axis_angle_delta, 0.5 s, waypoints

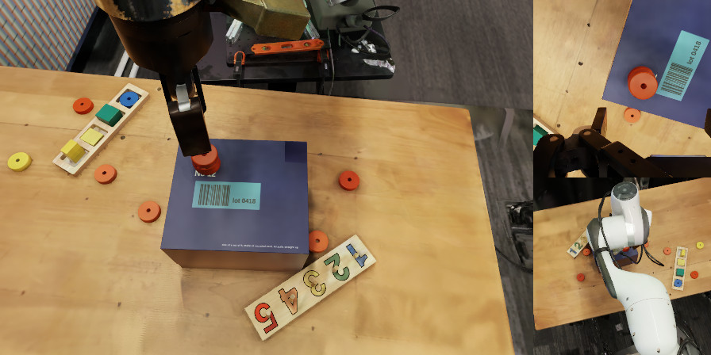R 610 -111 231, -1 0 -100, 97 25 -1, 83. Camera 847 -32 556, -45 1 -89, 2 100 1

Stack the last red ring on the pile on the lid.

done
